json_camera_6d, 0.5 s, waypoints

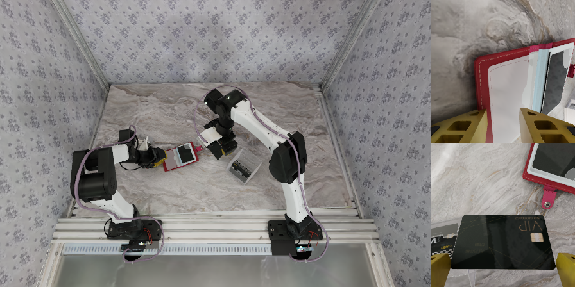R 9 -1 934, -20 55 81, -59 -73 35, 84. L -227 67 1040, 66 11 75, 66 -56 -50, 23. Camera 955, 0 -50 -87
{"right": {"position": [0.009, -0.001, 0.934], "rotation": [-0.782, 0.404, -0.474, -0.588, -0.729, 0.350], "gripper": 0.084}, "left": {"position": [-0.227, 0.067, 1.040], "rotation": [-0.363, -0.820, 0.442, 0.661, -0.561, -0.498], "gripper": 0.023}}

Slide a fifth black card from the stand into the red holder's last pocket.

{"right": {"position": [-0.058, 0.003, 0.962], "rotation": [-0.835, 0.226, -0.502, -0.470, -0.767, 0.436], "gripper": 0.082}, "left": {"position": [-0.228, 0.080, 1.044], "rotation": [-0.363, -0.809, 0.463, 0.680, -0.570, -0.462], "gripper": 0.022}}
